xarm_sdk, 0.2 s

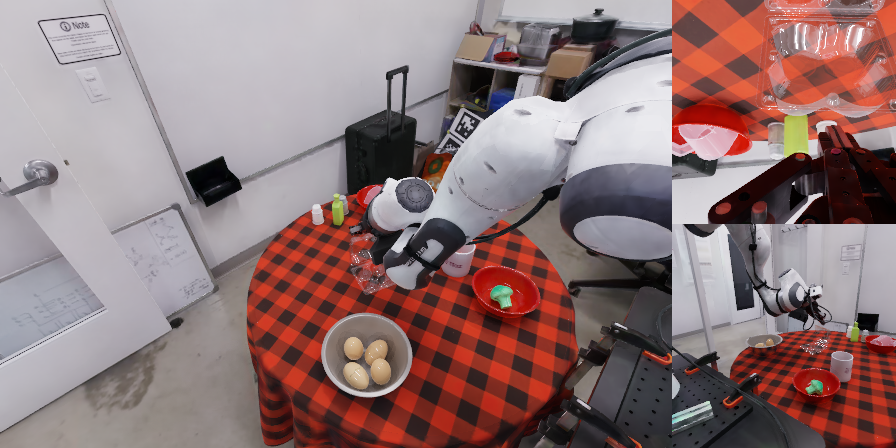R 774 -20 156, 61 -26 -75, 38 92 0, 0. Camera 282 508 760, 59 -51 -63, -69 -72 -7
arm.set_servo_cartesian([774.2, -20.2, 155.6, -179.8, 41.6, 157.7])
arm.set_gripper_position(0)

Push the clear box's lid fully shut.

arm.set_servo_cartesian([756.3, -13.6, 148.3, -179.7, 40.0, 157.8])
arm.set_gripper_position(1)
